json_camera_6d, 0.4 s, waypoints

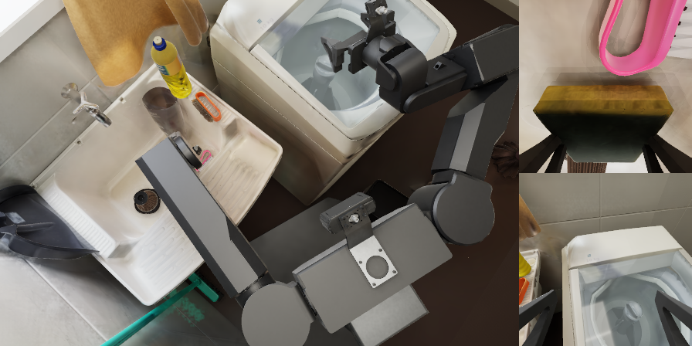R 180 -303 689, -48 -68 56, 85 -53 9, 99. L -286 23 1130, -20 45 87, 75 64 -16, 70. Base. Camera 1127, 0 -25 -97
{"right": {"position": [0.180, -0.303, 0.689], "rotation": [-0.231, -0.514, -0.826, 0.845, -0.526, 0.091], "gripper": 0.099}, "left": {"position": [-0.286, 0.023, 1.130], "rotation": [0.628, -0.622, 0.467, 0.752, 0.638, -0.162], "gripper": 0.070}, "base": [0.000, 0.000, 0.000]}

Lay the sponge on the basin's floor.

{"right": {"position": [0.180, -0.302, 0.691], "rotation": [-0.231, -0.515, -0.826, 0.846, -0.526, 0.091], "gripper": 0.099}, "left": {"position": [-0.284, 0.023, 1.137], "rotation": [0.630, -0.620, 0.468, 0.751, 0.640, -0.162], "gripper": 0.063}, "base": [0.000, 0.000, 0.000]}
